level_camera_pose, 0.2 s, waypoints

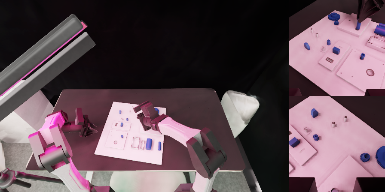R -3 813 455, -37 76 54, 82 0 57, 13. L -296 806 428, 81 48 35, 40 0 -92, 28. Camera 882, -1 76 65, 100 1 0
R499703364463576554582500557013 L426701357581548535540500408028

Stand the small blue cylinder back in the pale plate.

R499703364463576554582500557000 L426702357581548535540500408029
